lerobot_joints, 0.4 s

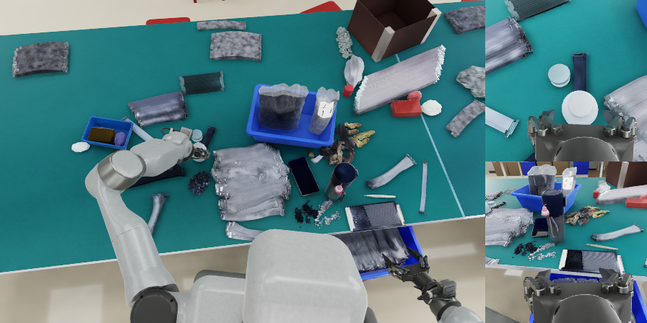R joints 83 -74 -85 115 4 -29 -79, 287 -460 181, 75 29 -59, 36 -93 -1, 89. L joints 146 59 -65 -65 -126 20 -6, 664 278 51, 46 -9 -88, -21 -98 -1, 89. Camera -41 44 1384, 45 3 -89, 10 -100 2
{"right_j1.pos": 82.7, "right_j2.pos": -74.4, "right_j3.pos": -85.3, "right_j4.pos": 115.4, "right_j5.pos": 3.8, "right_j6.pos": -28.9, "right_j7.pos": -78.7, "right_grip.pos": 100, "left_j1.pos": 145.9, "left_j2.pos": 58.5, "left_j3.pos": -65.0, "left_j4.pos": -64.9, "left_j5.pos": -126.3, "left_j6.pos": 19.6, "left_j7.pos": -6.0, "left_grip.pos": 100}

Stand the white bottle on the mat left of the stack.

{"right_j1.pos": 82.7, "right_j2.pos": -74.4, "right_j3.pos": -85.3, "right_j4.pos": 115.4, "right_j5.pos": 3.8, "right_j6.pos": -28.9, "right_j7.pos": -78.7, "right_grip.pos": 100, "left_j1.pos": 147.8, "left_j2.pos": 59.7, "left_j3.pos": -65.3, "left_j4.pos": -62.2, "left_j5.pos": -126.3, "left_j6.pos": 19.3, "left_j7.pos": -4.9, "left_grip.pos": 100}
